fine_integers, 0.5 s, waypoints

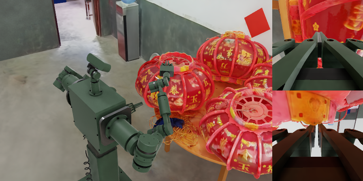R 732 160 430, 71 70 -13, -70 71 0, 5. L 559 244 80, 91 -32 27, -26 9 96, 0. Base. Head 0 34. Camera -453 -985 1298, 51 65 -56, 79 -62 0
73221,15989,43035,-6609,16029,5764,542,55909,24411,8037,11174,7870,10461,0,0,0,0,-2,5885

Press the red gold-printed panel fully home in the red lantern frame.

73257,15973,43055,-6599,16096,5684,608,53919,25127,10066,11258,7138,10152,0,1,0,5,40,5889
